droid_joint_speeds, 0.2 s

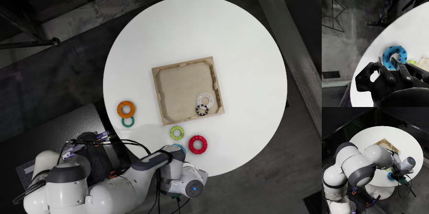R joints -19 15 -3 -130 14 139 -35, 489 -162 25, -3 19 -98, -6 98 19, 43. Camera 475 32 1387, 3 6 -100, 91 -40 0

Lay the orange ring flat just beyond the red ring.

[0.01, -0.16, -0.03, 0.02, -0.07, -0.18, 0.06, 0.51]
